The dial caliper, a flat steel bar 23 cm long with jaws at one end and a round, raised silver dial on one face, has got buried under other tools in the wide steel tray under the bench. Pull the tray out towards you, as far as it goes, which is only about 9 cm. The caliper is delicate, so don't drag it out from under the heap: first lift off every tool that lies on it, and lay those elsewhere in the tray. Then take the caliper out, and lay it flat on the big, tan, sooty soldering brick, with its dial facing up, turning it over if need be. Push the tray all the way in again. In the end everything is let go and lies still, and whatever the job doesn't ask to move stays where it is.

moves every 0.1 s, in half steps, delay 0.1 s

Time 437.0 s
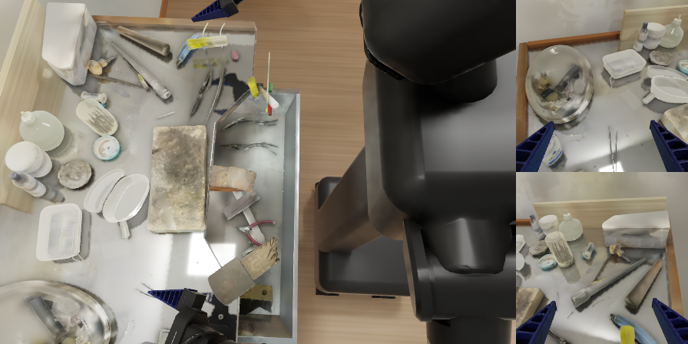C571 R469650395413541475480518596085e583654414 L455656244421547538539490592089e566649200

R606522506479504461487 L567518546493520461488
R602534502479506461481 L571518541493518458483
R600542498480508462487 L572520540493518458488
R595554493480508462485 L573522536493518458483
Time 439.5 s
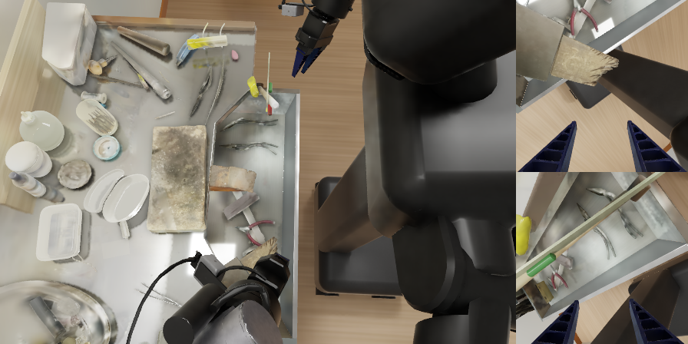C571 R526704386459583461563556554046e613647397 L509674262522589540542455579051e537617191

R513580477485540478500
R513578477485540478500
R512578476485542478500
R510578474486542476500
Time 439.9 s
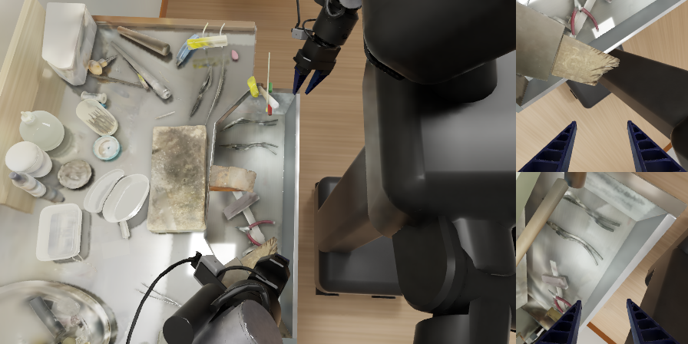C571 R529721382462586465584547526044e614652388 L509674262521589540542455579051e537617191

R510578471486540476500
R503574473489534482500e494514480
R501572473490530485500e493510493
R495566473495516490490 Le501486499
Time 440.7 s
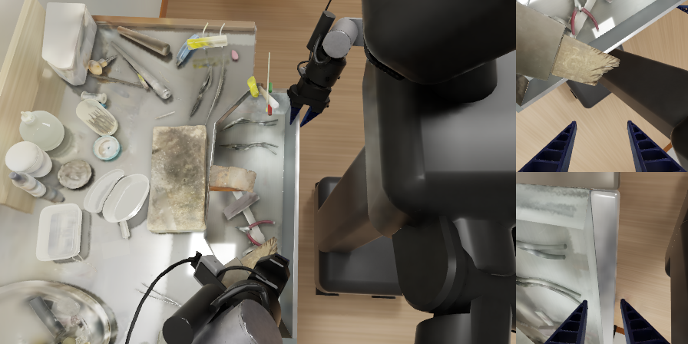C571 R527747373467589468594534495031e609659382 L509674262522589540542455579051e537615191

R497504497500498500488
R496500502500500500493
hold
hold
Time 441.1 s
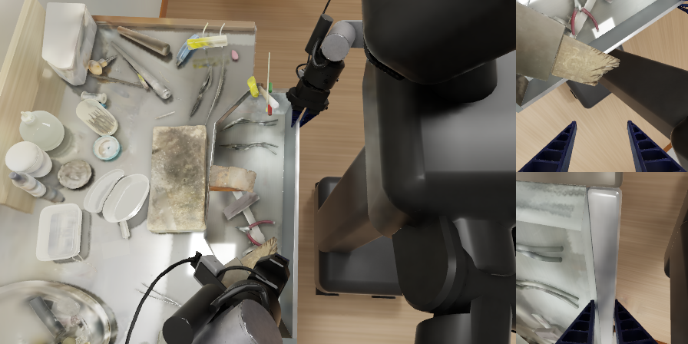C571 R527747373467589468594533495019e609659383 L509674262522589540542455579051e537615191

hold
R510498498
R524500498
R538500497 L516518515497498497500
R554504498e534466507 L532534527494498495500
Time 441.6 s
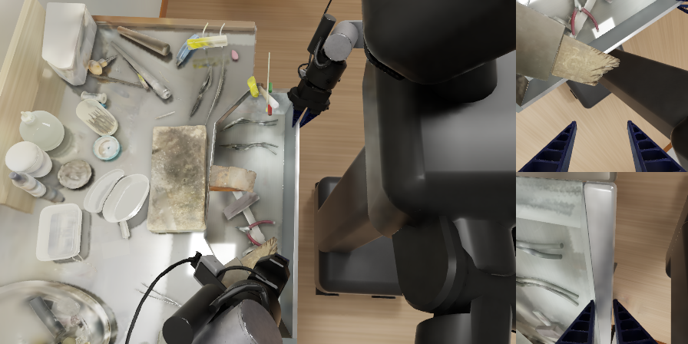C571 R529746373464588468593536495020e611657383 L510675263521590539541456580051e536616192

R571508498e540458510 L554556545493498493495
R583510496501498493500 L563570556490496493495
R586510496501498493500 L567576563490496493494
R583510496498500493500 L560576567490496496500
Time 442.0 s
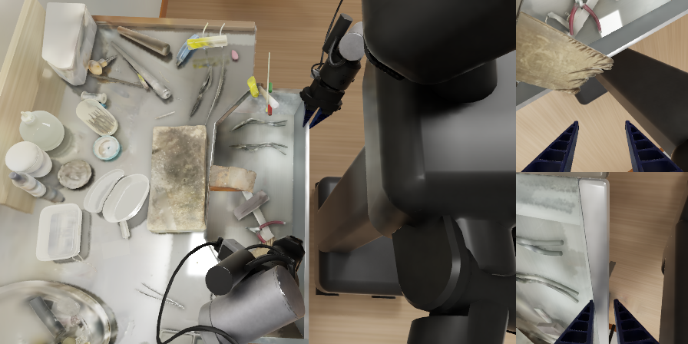C571 R538746372464588468593537495020e617651383 L519687272524591534536460584046e533625195

R578510496498500493500 L550580569492494500495
R572510496500500492500 L542584569490492505500
R562510498501500493500e520468505 L526590563490488510495
R555510497500500494500e517470508 L513594559489488515500
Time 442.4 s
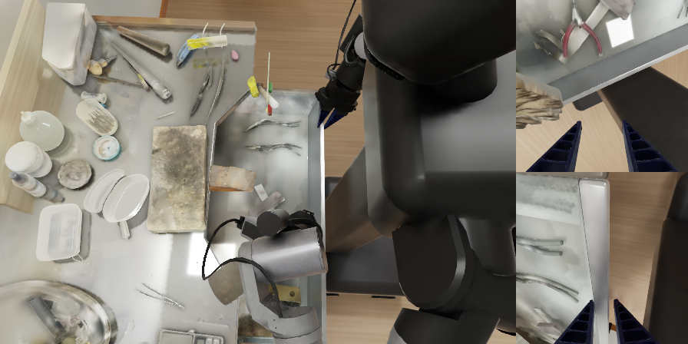C571 R548746372464588468593537495021e622645381 L526707287516595528530469590040e529644207

R548510498498498493500 L499602545488484519500
R544510497500500492500 L486604539488484524500
R538510497501500493500 L468602519485480530500
R537510499501498493500 L455598507486478536500
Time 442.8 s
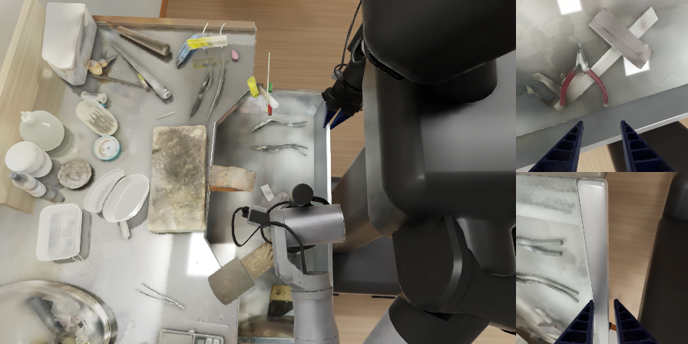C571 R552746371464588468593537495021e624642381 L521728295492598519522483596038e532658218

R531510499500498494500 L460572496490484529500
R531508499498498493500 L473548494492490517500
R525508499500500492500 L481522496496494510500
R520506499500500492500 L500508500
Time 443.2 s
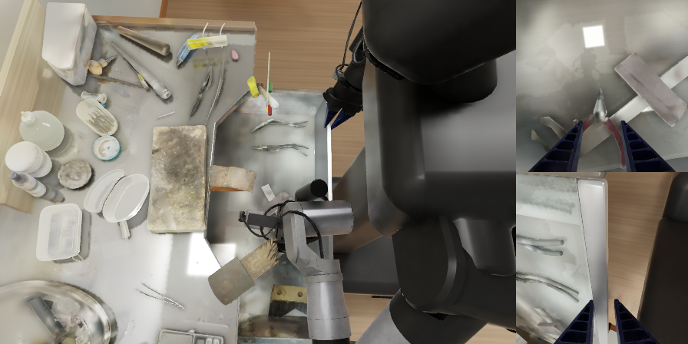C571 R552746371463588468593537494021e624641381 L514739294475596512516492598038e536664222

R517504499500498494500e500496511
R511504500500498494500e499496513
R511504500
R513504501
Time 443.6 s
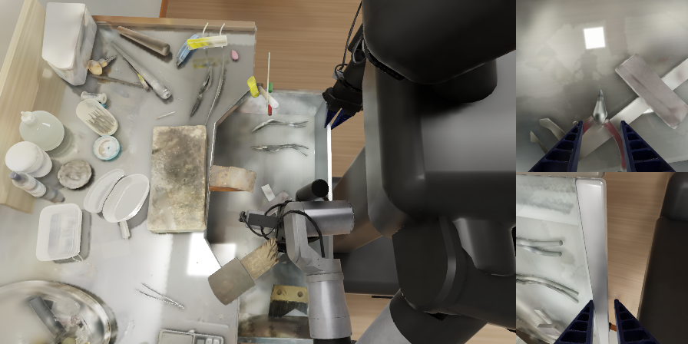C571 R552746371465588468593535494021e624641383 L514739294475596512516491598038e537664223

R514504500
R514504500
R513504501
R513504501
R514504500
R514504500
R513504501 L503520500500506500500
R513504501 L506542500501512499500
R514504500 L501548499499508499500
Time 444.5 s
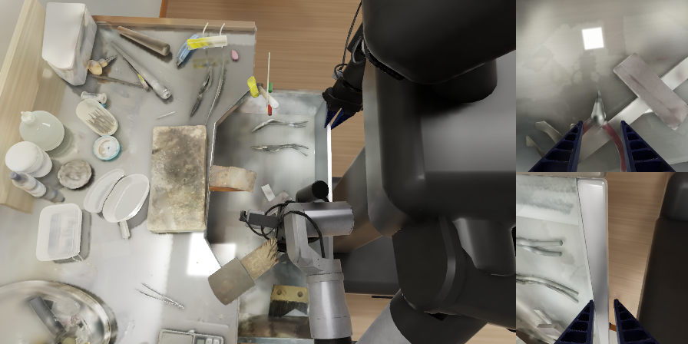C571 R552746371465588468593535494021e624641383 L514743295476596515520490598038e537664223

R514504500 L494542497
R513504501 L496522502500500500462
R513504501 L499508499499500499462
R514504500 L499500499500500500476
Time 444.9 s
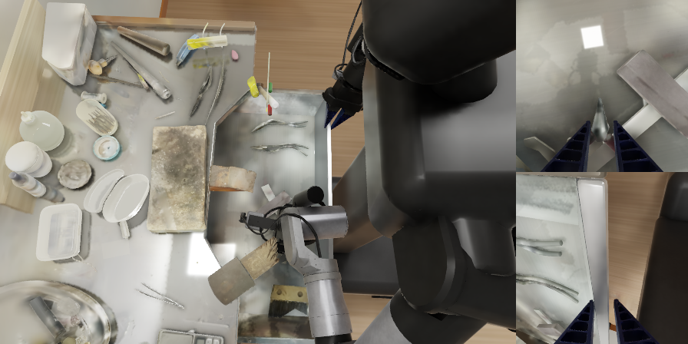C571 R552746371465588468593535494021e624641383 L514748295477596514520491598014e538665224

R514504500 L499500499500500500486
R513504501 L499500499500500500486
R513504501 L499500499500500500486
R514504500 L499474499
R514504500 L499448499
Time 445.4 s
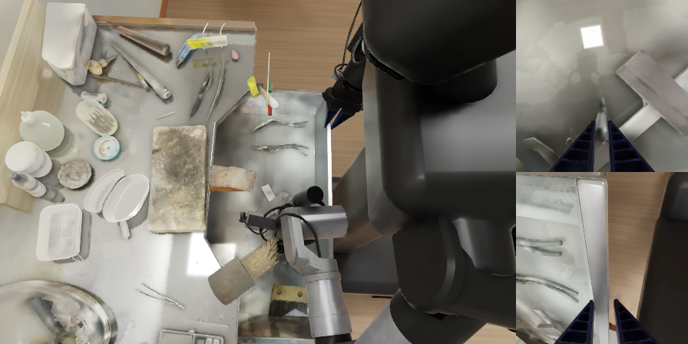C571 R552746371465588468593535494021e624641383 L514748295477596514520491598014e538665223

R513504501 L496460504
R513504501 L497486506
R514504500
R514504500
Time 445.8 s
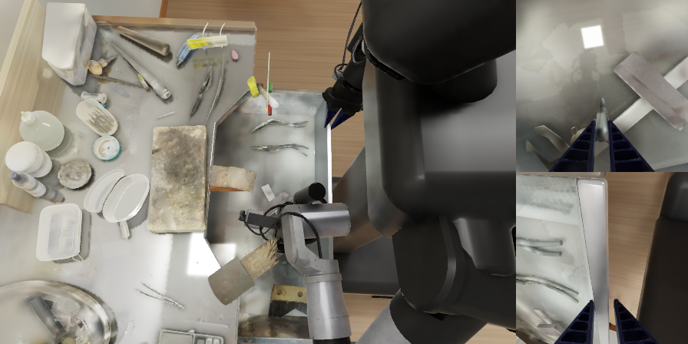C571 R552746371465588468593535494021e624641383 L514742295477596514520491598014e538665223

R513504501
R513504501
R514504500
R514504500
R513504501 L518502516504494496490
R513504501 L534506531510488490490
R514504500 L554508553515480484490
R514504500 L563508567519476480490
R513504501 L554504583519478482490
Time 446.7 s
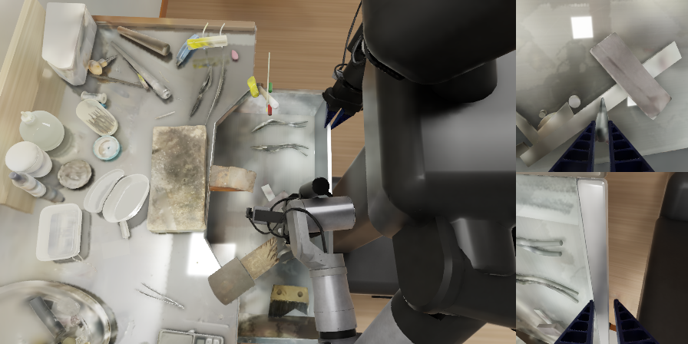C571 R552746371465588468593535494021e624641383 L524743305484596522506479598014e541668228

R513504501 L538502588515480487490
R514504500 L507508592510482495490
R514504500 L483520588504484501490
R513504501 L463520578502486507490e504518581
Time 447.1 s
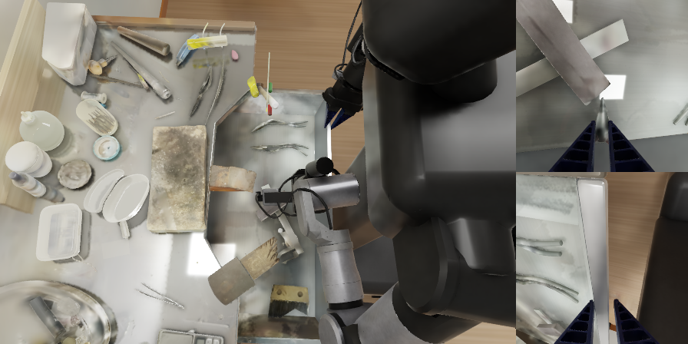C571 R552746371465588468593535494021e624641383 L526745324485595527492471595014e545674240

R513504501 L450516568500488511490e494510574
R514504500 L467522538499492507490
R514504500 L489526512
R513504501 L500526497
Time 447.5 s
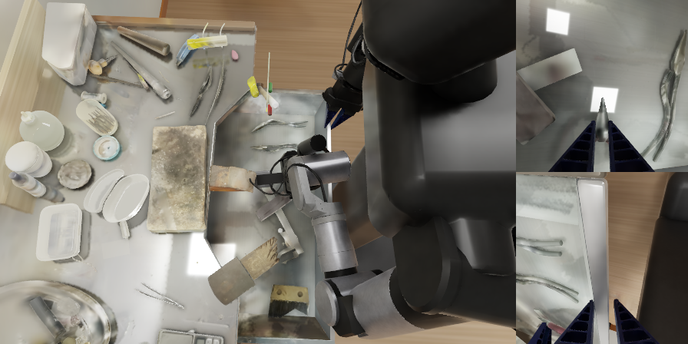C571 R552746371465588468593535494021e624641383 L520749333479594526488471595014e545676251

R513504501 L500518500
R514504500 L500510500500500500517e487496499
R514504500 L503504500500500500517e486496498
R513504501 L500502497500502500513
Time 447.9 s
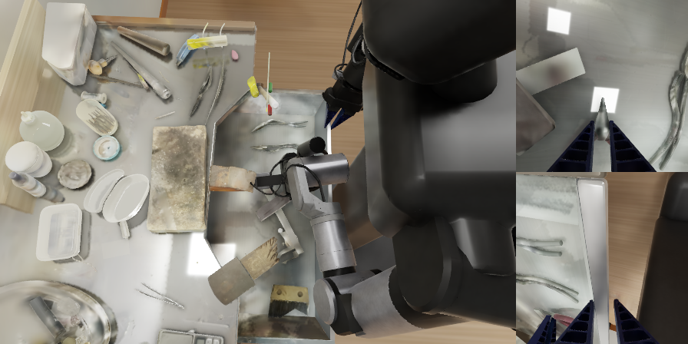C571 R552746371465588468593535494021e624641383 L520750334479594526487471595028e544676251

R513504501
R514504500
R514504500
R513504501
R513504501 L501486496
R514504500 L505472491
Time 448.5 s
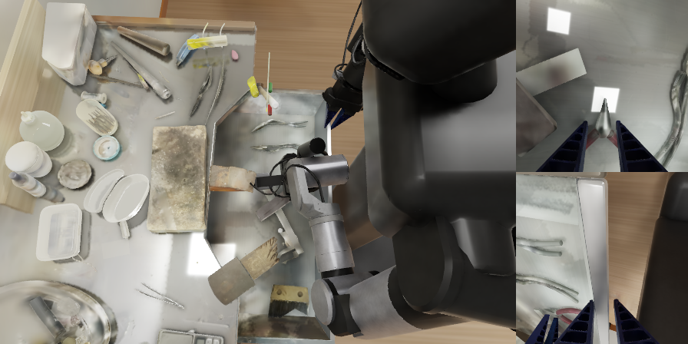C571 R552746371465588468593535494021e624641383 L520750333479594526488471595029e544675250

R514504500 L521472481498492493506
R513504501 L534482472498482487506
R513504501 L524492457497470480515
R514504500 L507496443492460476512
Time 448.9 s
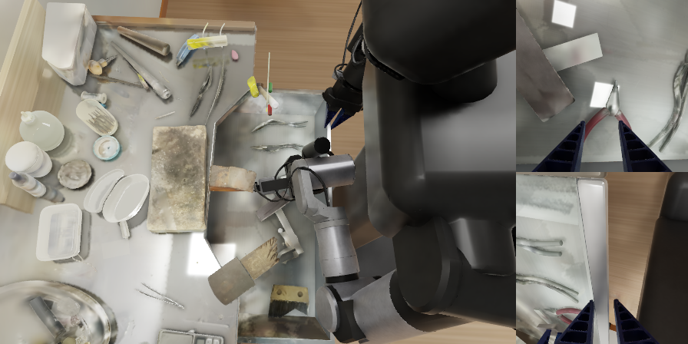C571 R552746371465588468593535494021e624641383 L525746327485596523474474593039e545675248

R514504500 L478490436487456479514
R513504501 L464484436485458481509e477494492
R513504501 L459478462488470486505e459490503
R514504500 L457478482488480492500
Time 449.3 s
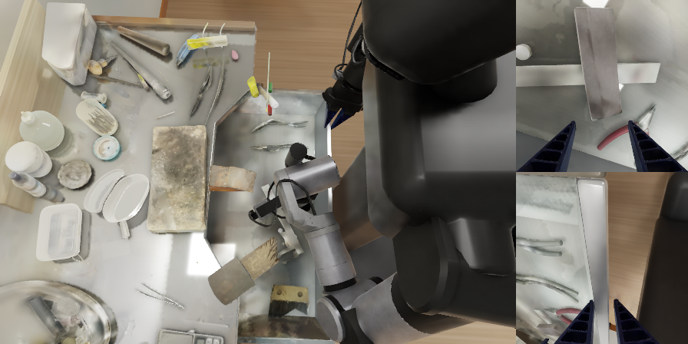C571 R552746371465588468593535494021e624641383 L519743315494599510446488583053e544675247

R514504500 L477488498496490496500
R513504501 L493496502
R513504501
R514504500
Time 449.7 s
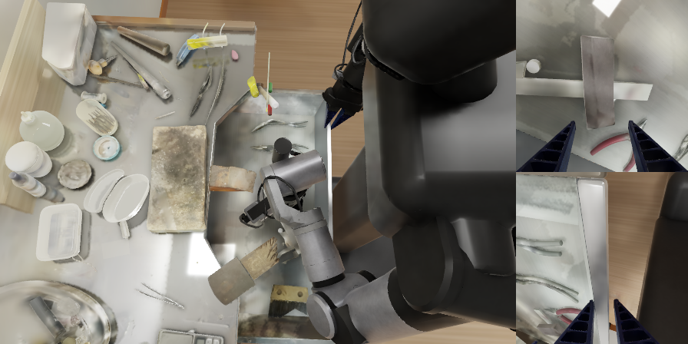C571 R552746371465588468593535494021e624641383 L517741315495600508442491581053e541674249

R514504500
R513504501
R513504501
R514504500
R514504500
R513504501 L499516499
R513504501 L497530500
R514504500 L499538499497498500500
R514504500 L499538499e482494499
R514504500 L501522501500500500460e481494496
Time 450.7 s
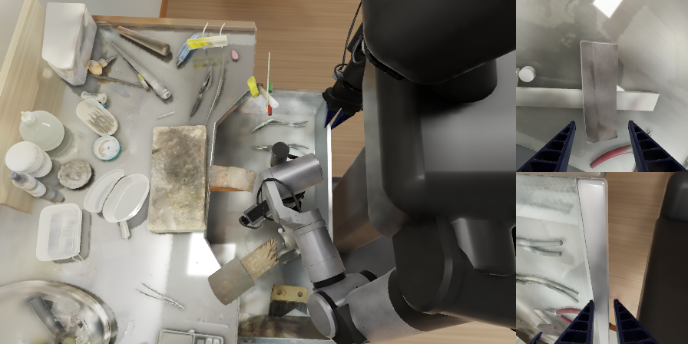C571 R552746371465588468593535494021e624641383 L517748316496600508441491580053e541674248

R514504500 L496508496499502501460
R513504501 L499500501500500500460
R513504501 L499500501500500500479
R514504500 L500502500497500500493
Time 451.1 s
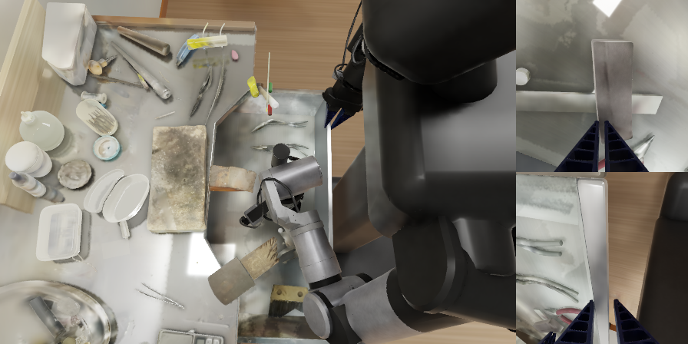C571 R552746371465588468593535494021e624641383 L516748316495600508442491581000e539674248

R514504500 L500504497
R513504501 L500504497
R513504501
R514504500 L504488498
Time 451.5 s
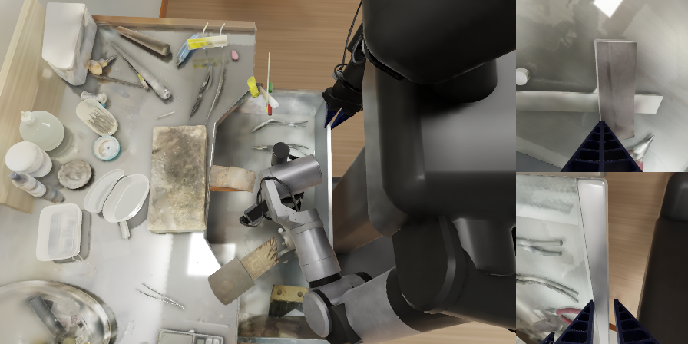C571 R552746371465588468593535494021e624641383 L516748316495600507442491581000e539674248

R514504500 L508474497
R514504500 L510466501
R513504501 L510466501e481492488
R513504501 L504480501e480492489
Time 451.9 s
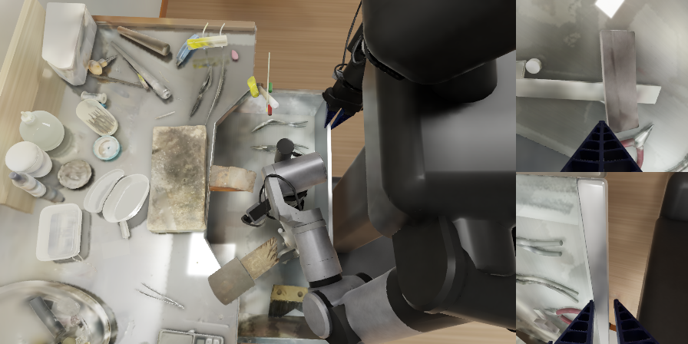C571 R552746371465588468593535494021e624641383 L519742315496600506441493580000e538673248

R514504500 L496494502
R514504500
R514504500
R513504501
R513504501
R514504500
R514504500
R514504500 L496502504503496500540
R514504500 L492504509506492500540
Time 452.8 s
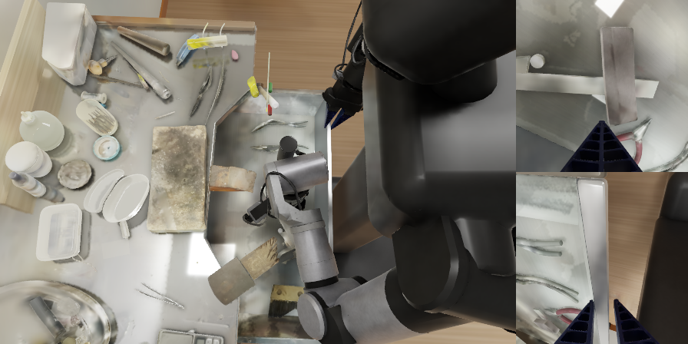C571 R552746371465588468593535494021e624641383 L518742316495600507441491580010e536673247

R513504501 L489508512506486500540
R513504501 L486510515507484501522e491496497
R514504500 L488510516507486501509e487494499
R514504500 L486510509504490501500
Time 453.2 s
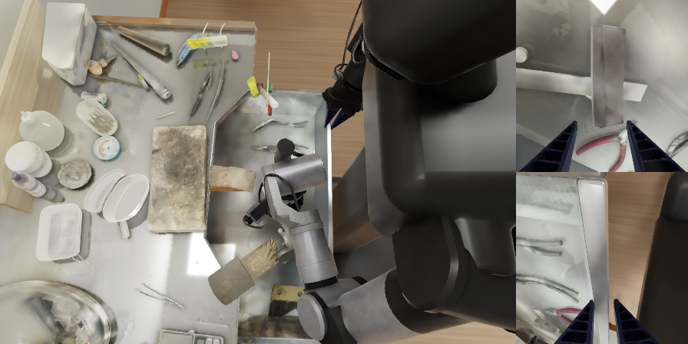C571 R552746371465588468593535494021e624641383 L515743319493599512433487573051e536673247

R514504500 L492514506501494501500
R513504501 L495520506500496500500
R513504501 L500524506
R514504500 L500526503
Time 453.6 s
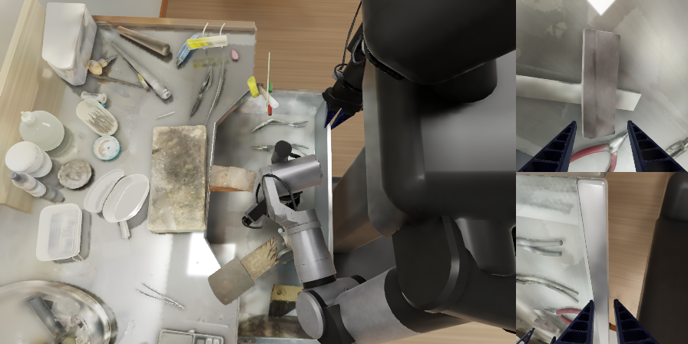C571 R552746371465588468593535494021e624641383 L514747320493599512431486571051e535672248

R514504500 L501522501e490496499
R513504501 L501518501e489494498
R514504500 L497510497500500500460
R514504500 L500504497500500500460
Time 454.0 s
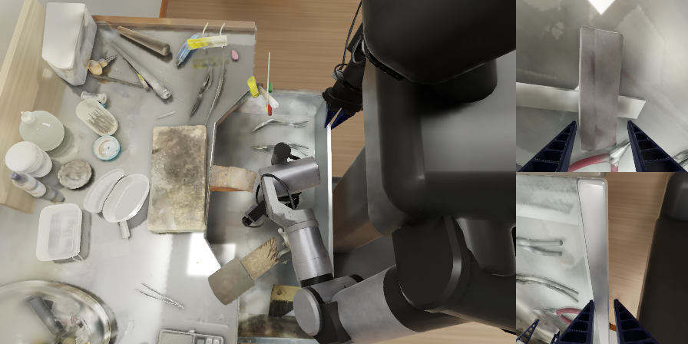C571 R552746371465588468593535494021e624641383 L514751321493599513431486571038e534672248

R513504501 L500500497500500500462
R514504500 L500500497500500500465
R514504500 L501500499500500500465
R513504501 L501500499500500500465
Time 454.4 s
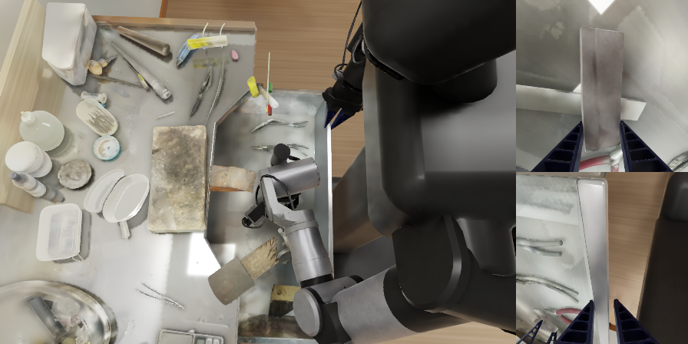C571 R552746371465588468593535494021e624641383 L514751320493599513431486571035e534672248

R513504501 L504488498
R514504500 L504474498
R514504500 L514466497
R513504501 L522464494
R514504500 L515478495
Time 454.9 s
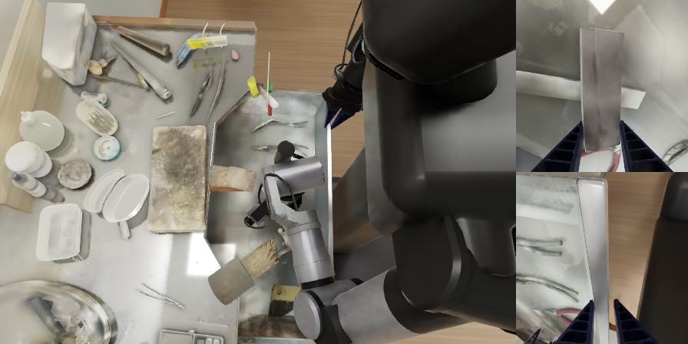C571 R552746371465588468593535494021e624641383 L517745319493599512431486571035e535672246

R514504500 L506492500
R513504501
R514504500
R514504500
R514504500
R513504501
R513504501
R514504500 L485492486496490504490
R514504500 L471482473495480509490
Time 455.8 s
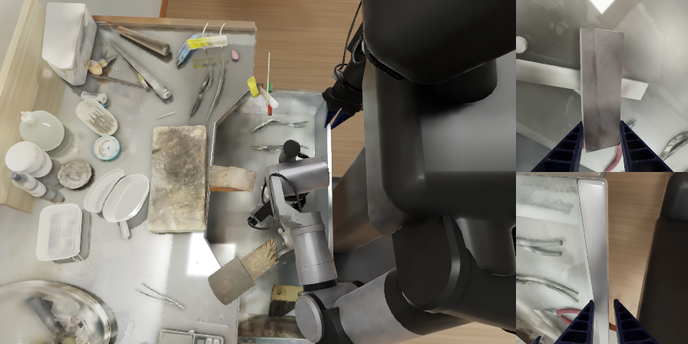C571 R552746371465588468593535494021e624641383 L516743318491599511429486569035e536672245

R513504501 L456492453493468513490
R513504501 L448508435489458515490
R514504500 L449522425486456515490
R514504500 L449528425488456516490
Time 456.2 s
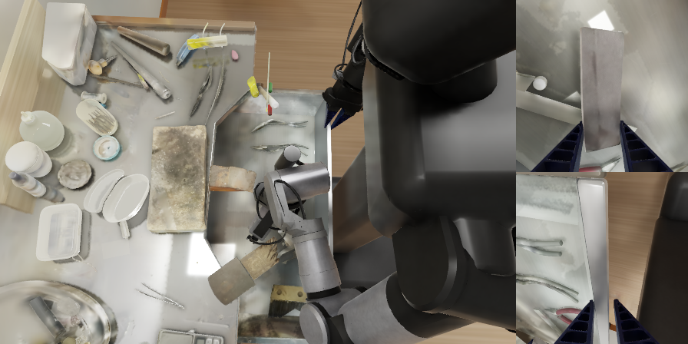C571 R552746371465588468593535494021e624641383 L507743308481598502416482551035e537672242

R513504501 L473532453492474509490
R514504500 L492532482497492503490
R514504500 L500524497
R513504501 L503518500
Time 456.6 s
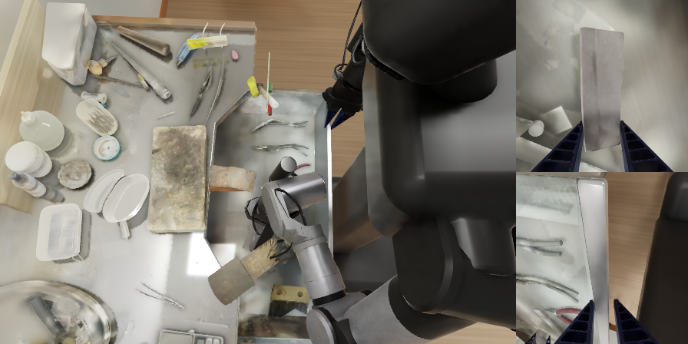C571 R552746371465588468593535494021e624641383 L502749299475597493410479538035e540673241

R514504500 L500508503500500500517
R514504500 L502504504500500500517e492498500
R513504501 L502502504500500500514e492496500
R513504501
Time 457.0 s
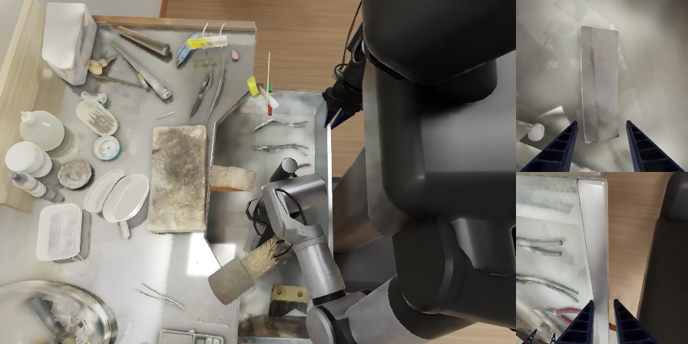C571 R552746371465588468593535494021e624641383 L502751300475597493410479537050e540673241

R514504500
R514504500
R514504500
R513504501 L503486503
R513504501 L506470503
R514504500 L514464502506492497500
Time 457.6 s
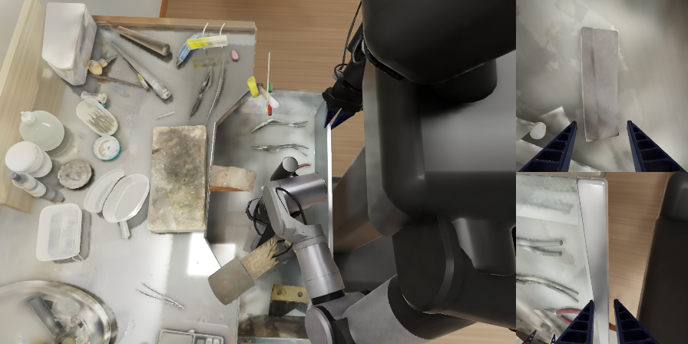C571 R552746371465588468593535494021e624641383 L503748300475597493410479538050e540673240

R514504500 L520466499510482495500
R514504500 L531482493514470494500
R513504501 L535492492518460492500
R513504501 L535498489520458491500
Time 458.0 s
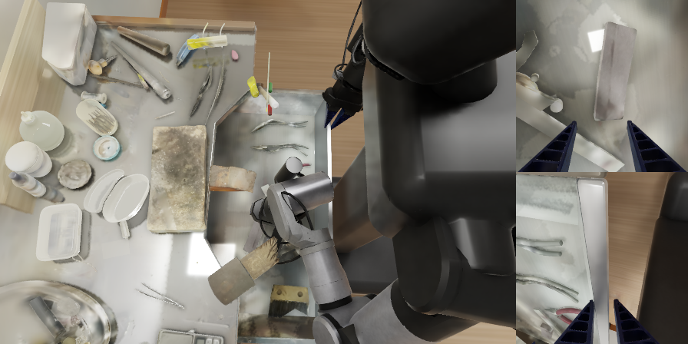C571 R552746371465588468593535494021e624641383 L509744299480598498403481516050e546673237

R514504500 L532496489520458491500
R514504500 L533498485520456491500
R514504500 L535500483518456492500
R514504500 L538502480517456494500
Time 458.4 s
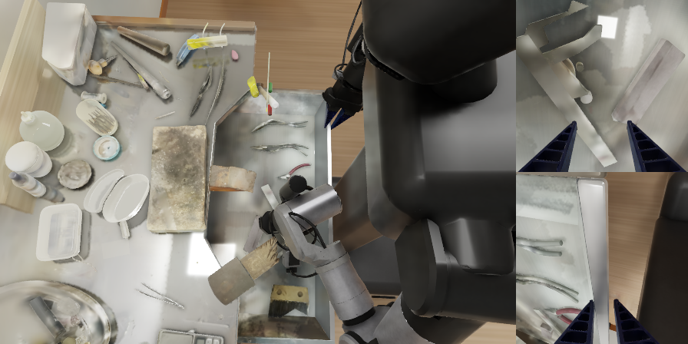C571 R552746371465588468593535494021e624641383 L515744296486599506402487482050e558673232

R514504500 L536500479517456497500
R513504501 L529500481513466498500
R513504501 L522498485508476497500e554492495
R514504500 L510498493504488498500e531496502
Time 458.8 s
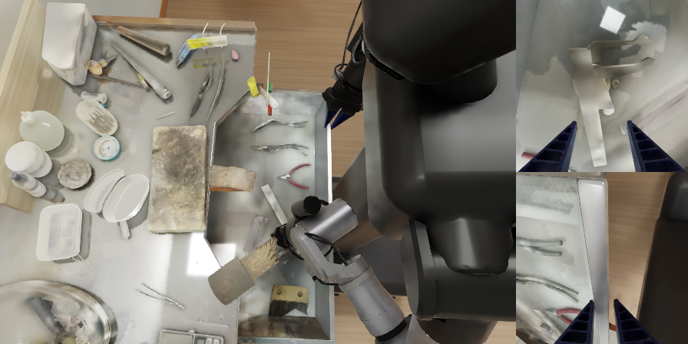C571 R552746371465588468593535494021e624641383 L521744292486598512410492458050e569671229

R514504500
R513504501 L497498503
R513504501
R514504500
R514504500
R514504500
R514504500
R513504501 L503518500
R513504501 L504538501
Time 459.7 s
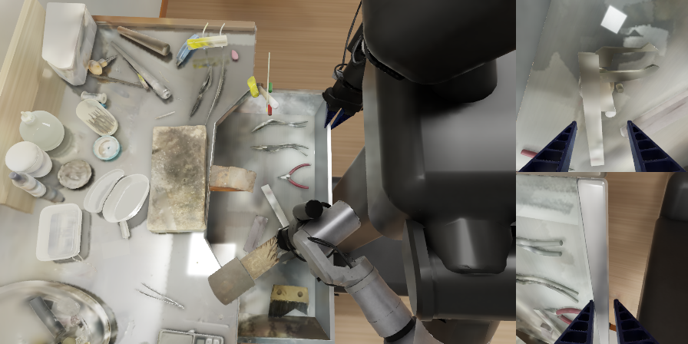C571 R552746371465588468593535494021e624641383 L521744293485598512411492456050e572671229

R514504500 L506546500
R514504500 L501542501
R513504501 L499524501499500499460
R514504500 L500506500500500500460
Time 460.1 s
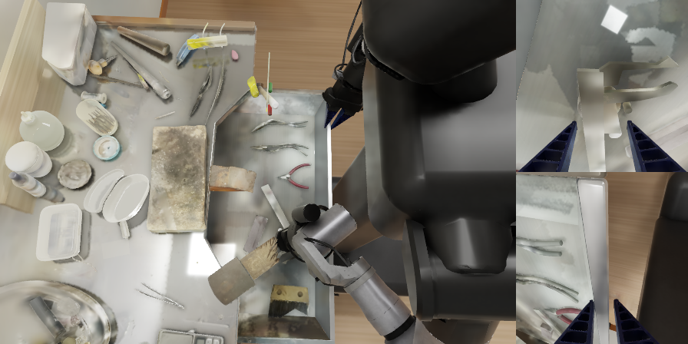C571 R552746371465588468593535494021e624641383 L521752293486598512411492456037e572672230

R514504500 L500500500500500500463
R514504500 L500500500500500500467
R514504500 L500500500500500500467
R514504500 L500500500500500500467
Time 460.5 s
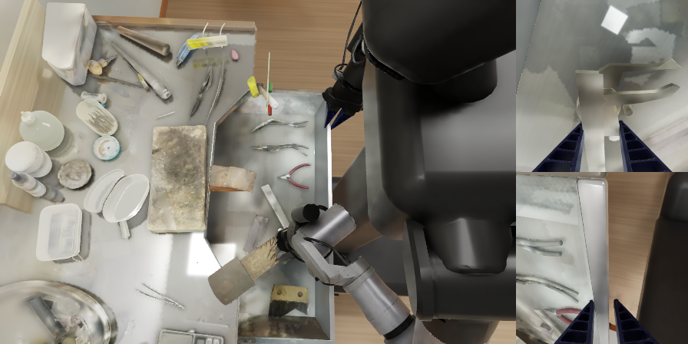C571 R552746371465588468593535494020e624641383 L522752293486598512411492456034e572672230

R514504500 L500474500
R513504501 L500448500
R514504500 L497462503
R514504500 L499488501e510500507
R514504500 Le510500507
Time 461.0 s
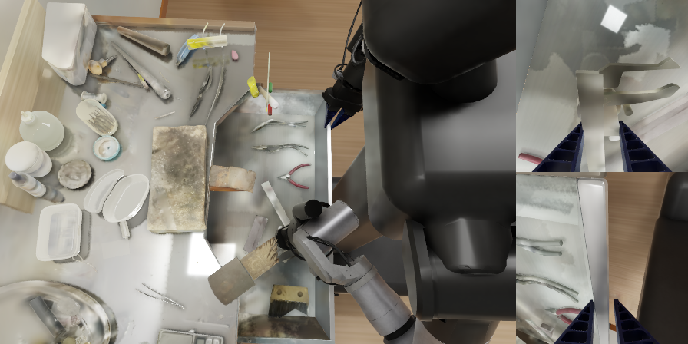C571 R552746371465588468593535494021e624641383 L521746293485598512411492456034e572671230

R513504501
R514504500
R514504500
R513504501
R514504500
R503502500500498497522 L500496508510502504490
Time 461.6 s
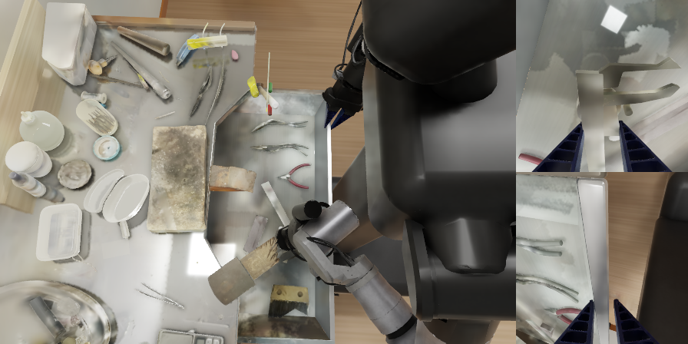C571 R552746371465588468593535494020e624641383 L521746293485598512411492456034e574671229

R494498500500498497522 L502490518520504508490
R489498500500498500512 L505484524533506512490
R492498500 L507476534543508513490
R506482508 L509472528543510513490
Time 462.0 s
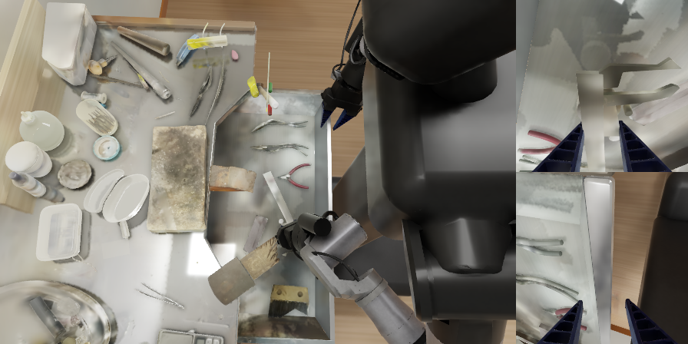C571 R551746371467588467594534496042e624641384 L522742299479591536409496458034e577665221

R515464514 L509466528546510513490
R511450497489500498500 L511464521544510511490e492454441
R502444474476498497500 L513464518543510510490e467456442
R486446451462496494500 L513462518544510508490
